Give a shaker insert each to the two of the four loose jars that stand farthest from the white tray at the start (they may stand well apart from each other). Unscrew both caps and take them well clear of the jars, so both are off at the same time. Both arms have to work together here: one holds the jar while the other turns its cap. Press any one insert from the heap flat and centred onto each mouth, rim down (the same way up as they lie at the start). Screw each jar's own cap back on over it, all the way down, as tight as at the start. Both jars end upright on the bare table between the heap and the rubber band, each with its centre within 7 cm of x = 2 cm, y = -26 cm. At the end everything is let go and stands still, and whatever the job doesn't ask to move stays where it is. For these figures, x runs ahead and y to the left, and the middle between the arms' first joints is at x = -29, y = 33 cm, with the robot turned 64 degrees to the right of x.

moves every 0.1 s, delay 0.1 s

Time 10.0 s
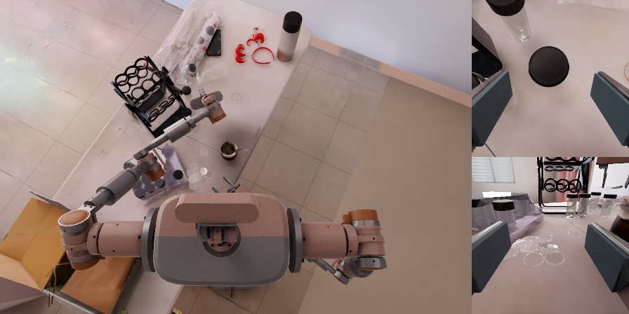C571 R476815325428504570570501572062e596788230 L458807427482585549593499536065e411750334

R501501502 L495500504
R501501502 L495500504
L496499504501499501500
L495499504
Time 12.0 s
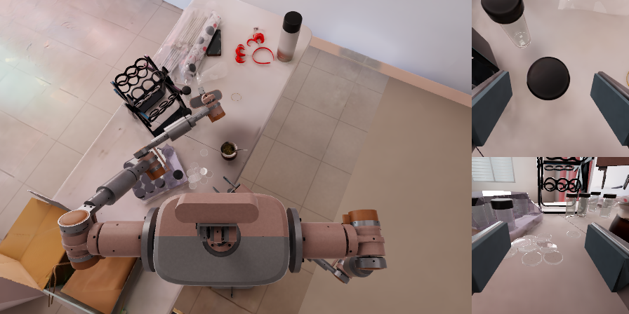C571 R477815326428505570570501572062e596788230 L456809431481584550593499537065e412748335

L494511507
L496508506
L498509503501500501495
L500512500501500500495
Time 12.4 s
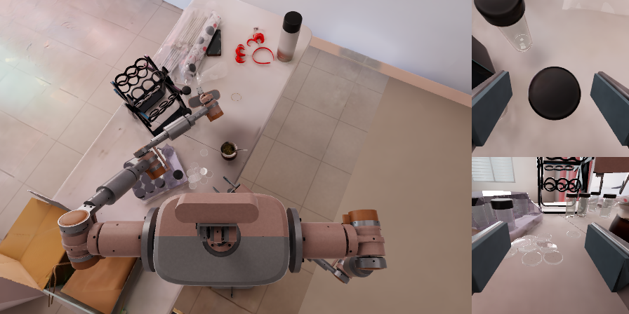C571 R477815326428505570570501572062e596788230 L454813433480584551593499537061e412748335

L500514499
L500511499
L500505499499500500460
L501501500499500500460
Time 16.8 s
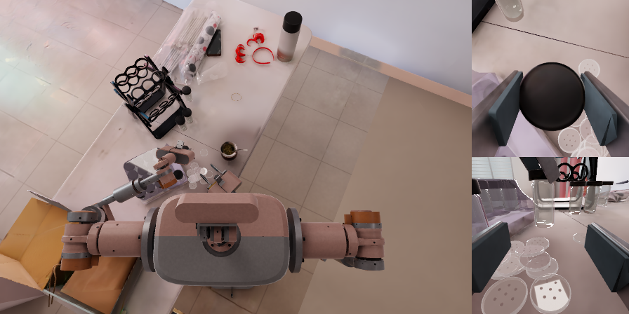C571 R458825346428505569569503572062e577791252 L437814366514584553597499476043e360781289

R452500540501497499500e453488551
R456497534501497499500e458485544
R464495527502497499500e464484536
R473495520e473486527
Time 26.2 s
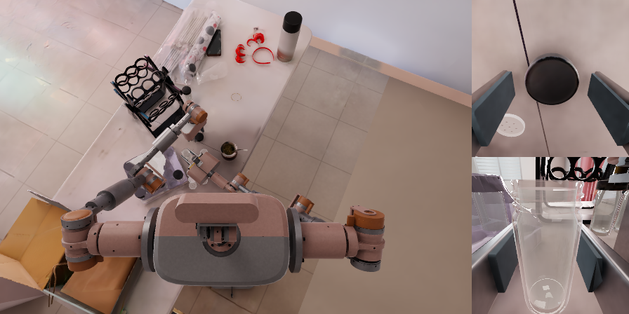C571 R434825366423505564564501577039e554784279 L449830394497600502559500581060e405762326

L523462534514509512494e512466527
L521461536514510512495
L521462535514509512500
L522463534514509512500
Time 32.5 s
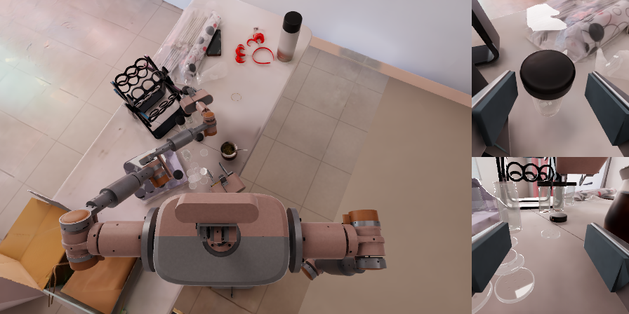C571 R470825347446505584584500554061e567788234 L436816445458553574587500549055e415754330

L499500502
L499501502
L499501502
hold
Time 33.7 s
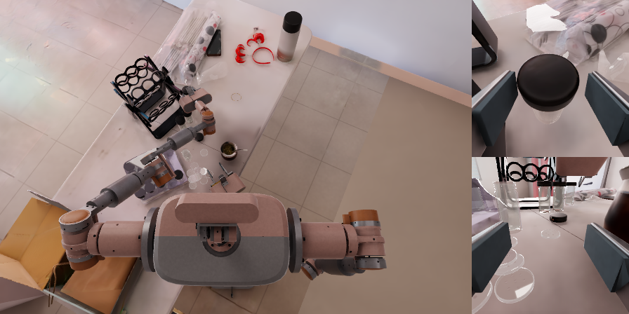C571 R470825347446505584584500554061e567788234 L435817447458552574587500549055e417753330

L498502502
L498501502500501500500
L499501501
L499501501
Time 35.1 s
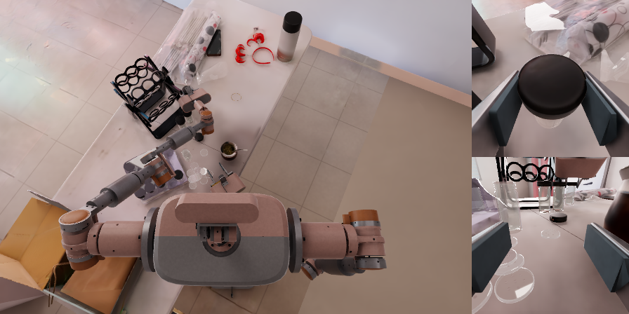C571 R470825347446505584584500554061e567788234 L434818449459553574587500549043e417752331

L500500500500500500460
L500500500500500500460
L501498499
L502495497
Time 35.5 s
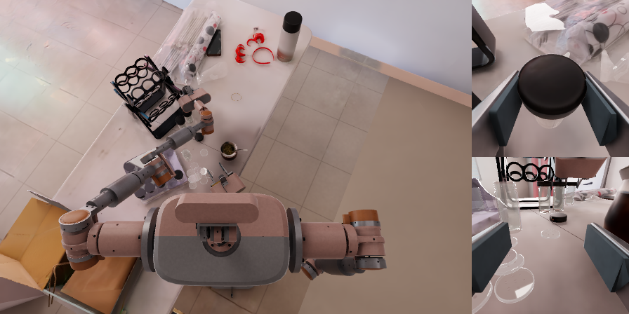C571 R470825347446505584584500554061e567788234 L434817449459553575587499548043e417753331

L508490492
L513488486
L522480474501508500490
L528473464501517500490
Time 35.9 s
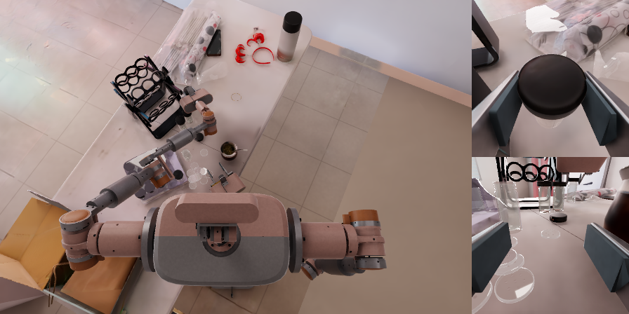C571 R470825347446505584584500554061e567788234 L440811443462552577590500544043e411758327

L529471458500519498490
L529471458500519498490
L529471458501519499490
L529471458500520499490e478521474
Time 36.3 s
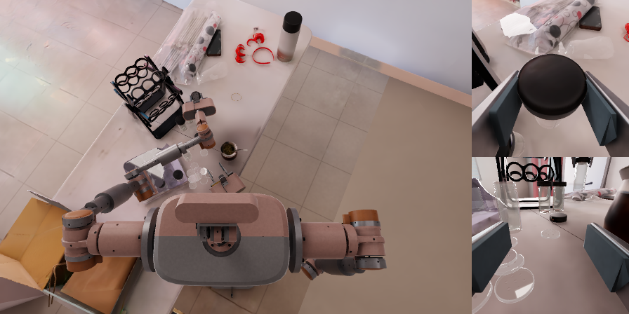C571 R470825347446505584584500554061e567788234 L452798426486552584599500517043e396770318

L517483475500511499490e492515481
L503496493
hold
hold
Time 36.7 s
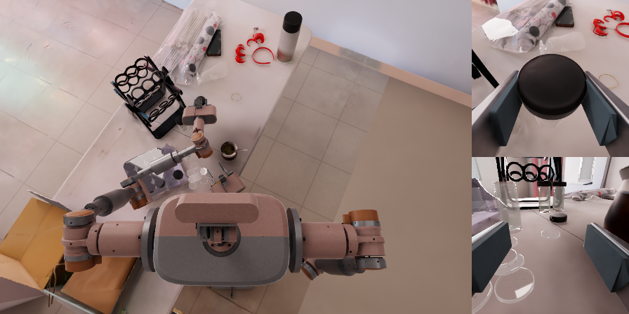C571 R470825347446505584584500554061e567788234 L456794419495552585600499507043e390775312

L500504495500503500490e493503495
L503515479501510502490e478511483
L507528457501518503490e460518467
L511537432500525503490e446519452
L514537411499529502490e438515443
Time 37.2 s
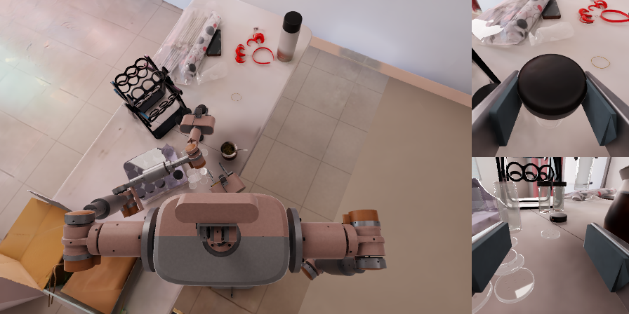C571 R470825347446505584584500554061e567788234 L459803403513551585598503483043e377779301

L517530398498530500490e437507441
L516519397498527498490e443499446
L512509412497522497490e454494457
L506503443498514498490e471494473
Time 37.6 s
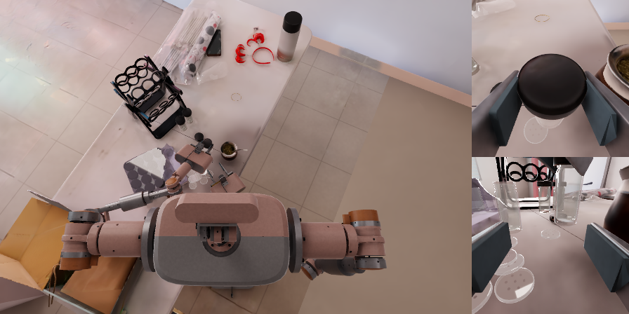C571 R470825347446505584584500554061e567788234 L465812363546552572584501445043e356782282

L501501477499505499490e488497489
L500501495
hold
hold
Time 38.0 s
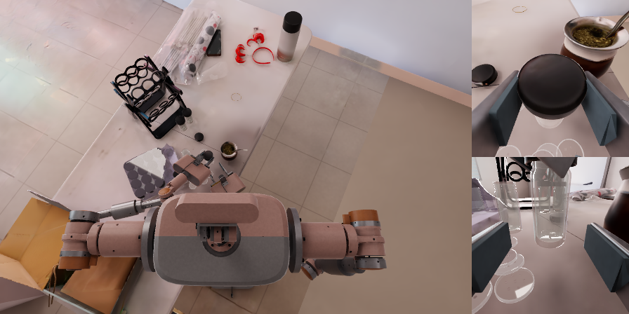C571 R470825347446505584584500554061e567788234 L465812357550552569581500442043e351781276

hold
L500506500
L500511500
L500514500e510509476
L500511500e512511471
L499509499
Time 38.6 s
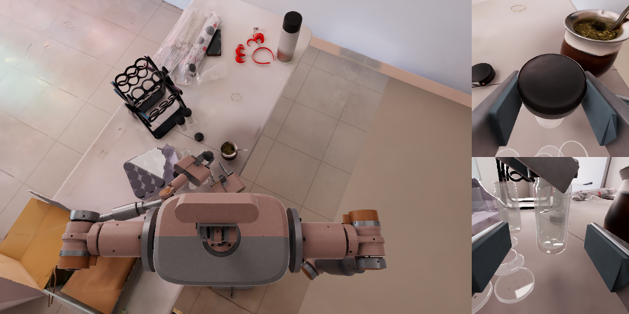C571 R470825347446505584584500554061e567788234 L466815357550552569581500441043e352782273

L500508499
L500504500500500500515e507504487
L500502500500500500515e506504488
L500501500499499499509
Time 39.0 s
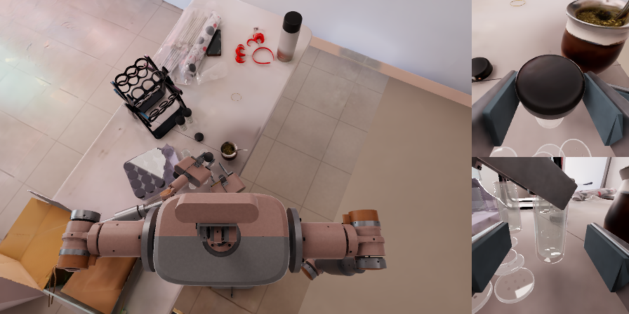C571 R470825347446505584584500554061e567788234 L465818357550552570581500442059e355784267

hold
hold
hold
L499501500493500505500
L499501499486500509500
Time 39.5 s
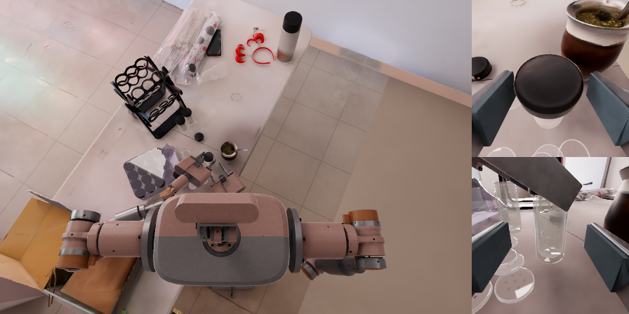C571 R470825347446505584584500554061e567788235 L465819357548557567581500442058e358785269

R498500504 L502496501485500510500e525504530
R495501508 L502496500485500510500e535508521
R496500506e500502510 L503496500490499504500
R496500506e501502510 L502497502493500504500
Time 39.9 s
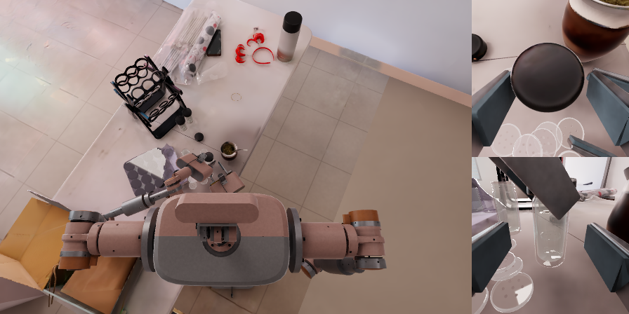C571 R469824349446505584584501554061e566788236 L465818356540573555581499442058e365786278

R495500507 L500499500490500507500e532506508
R496501507 L501498501490500507500e539508504
R495500507 L503498501490499505500
R496501506 L501499500492499505500
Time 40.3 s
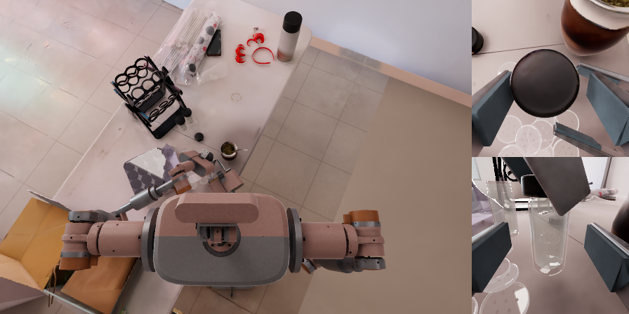C571 R467825352446505584584500554061e565789240 L465818356532585542581499442058e378788283

R497500506 L501498501493500505500e528502506
R497500505 L501499500493500505500e529502503
R497500503 L502499500495499502500
R498500503 L501499501496500503500
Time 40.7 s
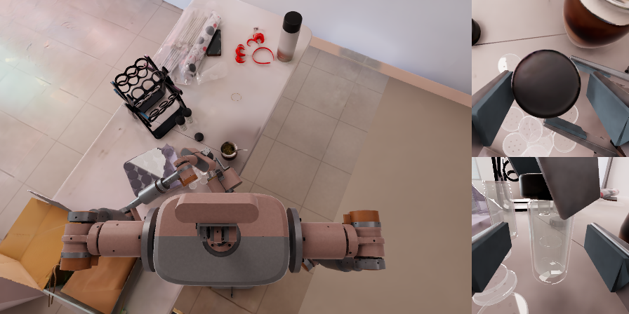C571 R466825354446505584584500554061e564789242 L466818356526590535581499442058e387787287

R498500504 L500499501495500504500
R498500504 L500499501495500504500
R498500503e502502508 L500499500495500503500e513497508
R498501503e503502508 L500500500496500503500e511497507
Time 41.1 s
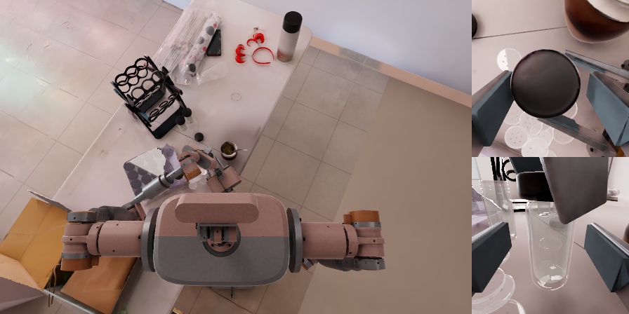C571 R465825356446505584584501554061e564789244 L465818356521594528581499442058e391786291

R498501502 L500500500496500502500
R499501502 L500499501496500502500
R499500502 L500499501
L501499500498500502500
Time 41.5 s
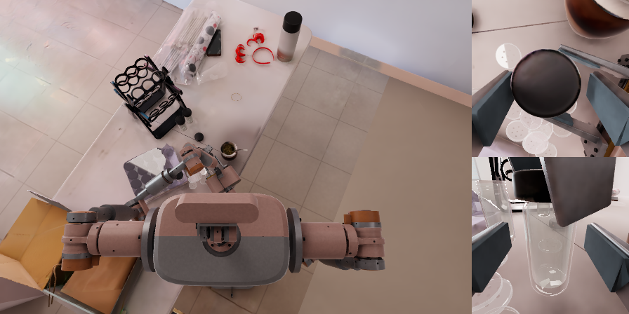C571 R464825357446505584584500554061e564789246 L465818356518595524581499442058e395785294

R499500502 L500500500497500503500
R499501502 L500500500496500503500
R498500502 L500500500496500503500e502493515
R498500502 L500499501496500503500e500493516
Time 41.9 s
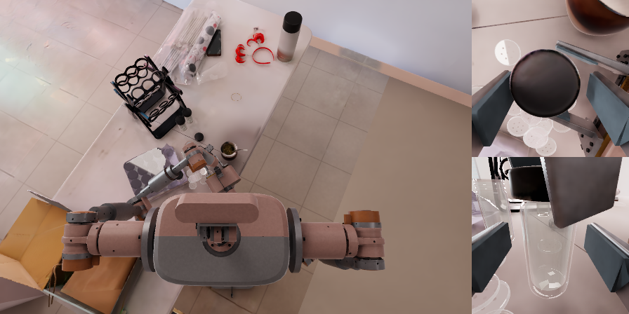C571 R464825357446505584584500554061e563789246 L465818356514597518582499442058e397783297

R499500502 L500499501496501503500
R499500502 L500500500496500503500
R499500502e503501507 L500500500496500502500
R499500502e504501507
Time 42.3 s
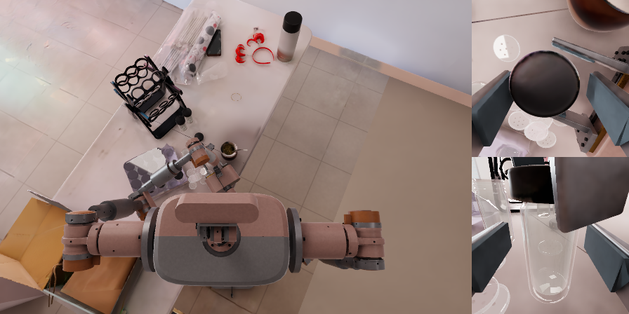C571 R463825358446505584584501554061e563789247 L465818355510599512581499442058e400780303

R498500500500500500460 L500499500493500506500e508487521
R500501500500500500460 L499499499486500510500e517478534
R500500500500500500460 L500497502491500507460
R500500500500500499462 L501498502498500502460
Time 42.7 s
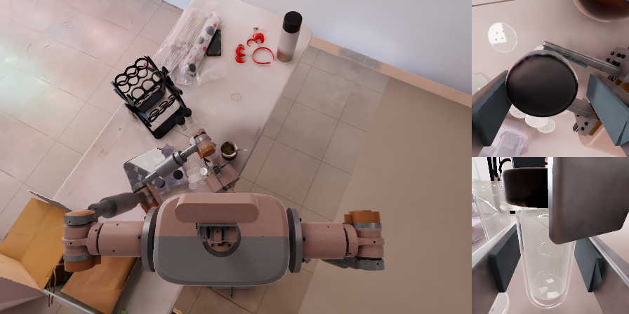C571 R463825358446504584584501554039e564790249 L464818356500600500582500442043e403776309

R500500500500500500462 L501500500500501500460
R500501500500500500462 L501500499500500500460
L501499499500500499460
hold
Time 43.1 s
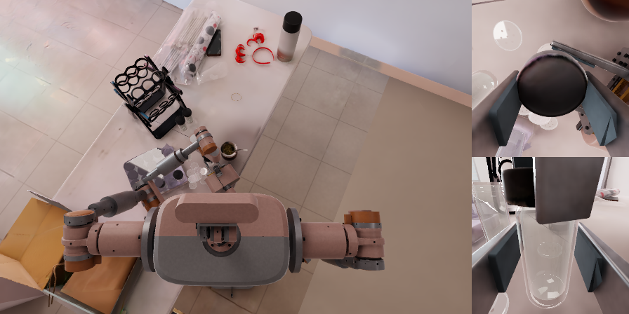C571 R463825359447504584585501553039e564790248 L464818356500600500582500442043e404775310

hold
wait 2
L500500500500488500490
L500500500500476500490
L501500500500462500490
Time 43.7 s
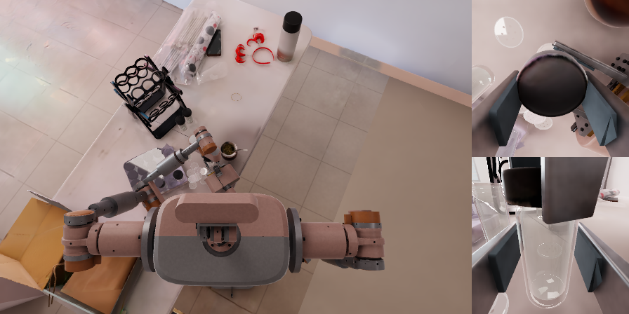C571 R463824359447504584585501553039e564790248 L464818356500600500588500453043e405776309

L501500499500451500490e511503491
L501500499499449500490e508502493
L499500500500450500490
L500500500500450500490
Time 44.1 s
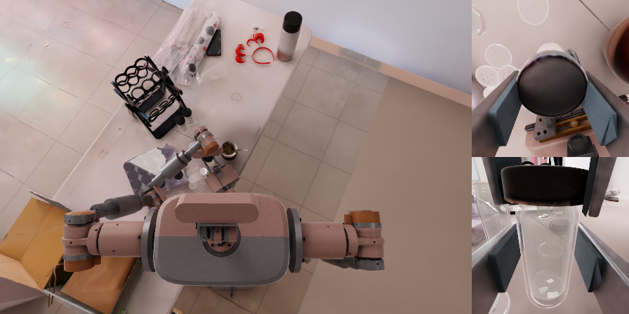C571 R463825358446504584584501554039e564790249 L464818355500600500594500534043e411778304

L501500499500451499490e515503488
L501498499500473499490e499500502
L499496500500497500490
L498494500
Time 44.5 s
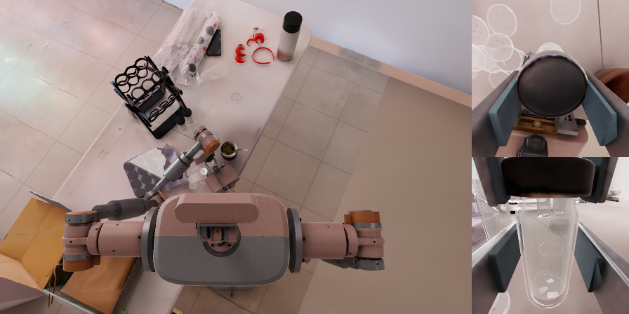C571 R463825358446505584584501554039e564790249 L465817356501600500571499571043e414778302

L500493499e488495514
L500490500e485493519
L498487501
L499478523500491501490
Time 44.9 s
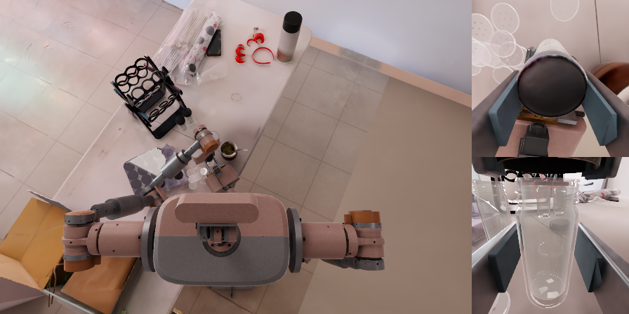C571 R463825358446505584584501554039e564790249 L465813355501600500571500570043e412775308

L500472543500483501490e506471539
L500481531500489500490e498479529
L498494511
L498501501
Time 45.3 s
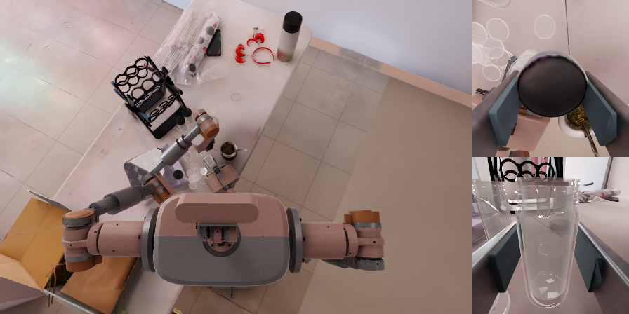C571 R463825358446505584584501554039e564790249 L466805366502600500560499580043e414769316

hold
hold
L500504504e500500501
L504515512e500498503
L506528521e501495505
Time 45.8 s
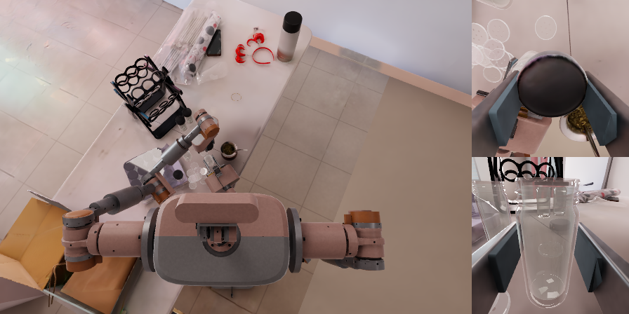C571 R463825358446505584584501554039e564790249 L467808368501600499560500580043e414769316

L505538527500498500490e501493508
L502545530e501492509
L498547529e502491510
L494544525500498501490e502491509
